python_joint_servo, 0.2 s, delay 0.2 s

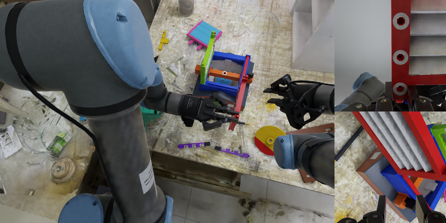R joints -75 -103 -142 7 115 -115, 468 -158 222, 36 53 -77, 56 53 63, 33. L joints -78 -122 -123 -123 17 8, 372 -56 227, -8 -100 5, 100 -8 0, 17. Camera 91 7 885, 36 21 -91, 23 -96 -13
right.servo_j([-1.316, -1.793, -2.472, 0.114, 2.006, -2.005])
right.gripper.move(0.033)
left.servo_j([-1.360, -2.135, -2.150, -2.152, 0.300, 0.139])
left.gripper.move(0.017)

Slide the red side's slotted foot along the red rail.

right.gripper.move(0.032)
left.servo_j([-1.364, -2.149, -2.138, -2.155, 0.296, 0.141])
left.gripper.move(0.000)
